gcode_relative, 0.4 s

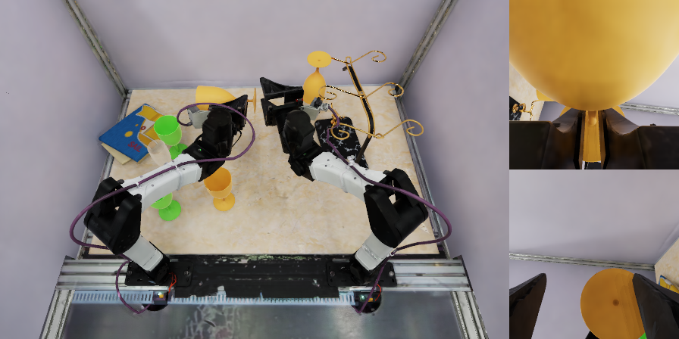R 443 -26 316, 98 18 9, 9 -2 -100, 86. L 440 45 285, 99 -8 -11, 11 1 99, 11. Camera -162 -15 954, 48 3 -87, 1 -100 -3

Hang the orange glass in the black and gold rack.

T1 G91 G1 X0.7 Y1.0 Z-2.2 A-0.2 B0.2 C0.0 S86.8
T2 G91 G1 X-0.1 Y0.3 Z0.1 A0.0 B0.0 C0.0 S0.0
